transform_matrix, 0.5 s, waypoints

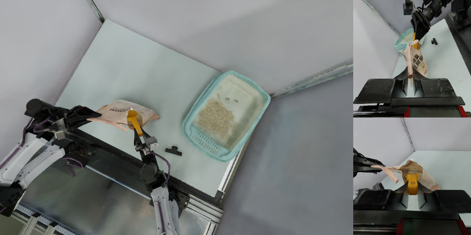R 258 -13 223, 71 70 3, 66 -65 -37, 21. L 231 167 251, 24 -97 -1, -76 -18 -63, 10. Camera 313 -176 907, 11 4 -99, 44 -90 1
right matrix: 0.238 0.664 0.709 0.258 -0.279 -0.652 0.705 -0.013 0.930 -0.366 0.030 0.223; gripper: 0.021
left matrix: -0.607 -0.758 0.237 0.231 -0.157 -0.178 -0.971 0.167 0.779 -0.627 -0.010 0.251; gripper: 0.010

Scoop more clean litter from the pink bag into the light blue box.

right matrix: 0.159 0.766 0.622 0.264 -0.225 -0.586 0.779 -0.025 0.961 -0.263 0.080 0.227; gripper: 0.000
left matrix: -0.603 -0.761 0.239 0.237 -0.157 -0.180 -0.971 0.167 0.782 -0.623 -0.011 0.253; gripper: 0.000
